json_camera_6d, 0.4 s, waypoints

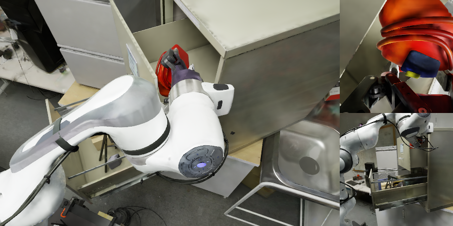R 31 -147 619, -3 -63 78, -70 -54 -46, 62. Camera 1107, -1 -56 -83
{"arm": {"position": [0.031, -0.147, 0.619], "rotation": [-0.709, 0.564, 0.424, -0.705, -0.539, -0.461], "gripper": 0.062}}

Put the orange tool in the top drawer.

{"arm": {"position": [0.032, -0.148, 0.618], "rotation": [-0.709, 0.564, 0.424, -0.705, -0.539, -0.461], "gripper": 0.091}}
